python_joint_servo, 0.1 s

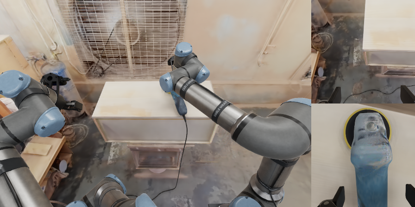R joints -57 -103 -82 -70 80 20, 644 -126 1218, 30 -1 -95, 19 -98 7, 88. L joints -45 -53 -110 -85 71 41, 373 390 1325, 48 1 -88, 0 -100 -1, 87. Camera -118 15 1861, 70 -1 -72, -2 -100 -1
right.servo_j([-0.995, -1.806, -1.431, -1.226, 1.404, 0.344])
right.gripper.move(0.088)
left.servo_j([-0.783, -0.924, -1.928, -1.486, 1.238, 0.718])
left.gripper.move(0.087)

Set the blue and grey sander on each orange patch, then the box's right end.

right.servo_j([-1.007, -1.850, -1.506, -1.100, 1.403, 0.331])
